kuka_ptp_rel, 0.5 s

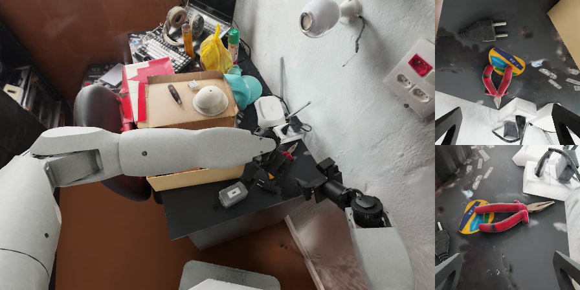R joints 17 -19 3 111 6 -30 34, 488 -185 108, 67 47 -57, 62 -78 8, 88. L joints 53 34 -84 -106 -66 -40 60, 491 -34 146, 28 -20 -94, 50 87 -4, 86. Torso joints -241. Base. Head 10 59. Camera 150 70 790, 50 9 -86, 17 -98 0

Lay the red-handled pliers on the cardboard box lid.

R: PTP_REL {A1 2.74, A2 5.09, A3 -6.27, A4 -0.39, A5 -2.62, A6 -1.62, A7 -4.74}
R: GRIP(89.4)
L: PTP_REL {A1 3.65, A2 -8.89, A3 -5.18, A4 13.61, A5 -1.73, A6 -0.32, A7 -5.44}
L: GRIP(87.2)
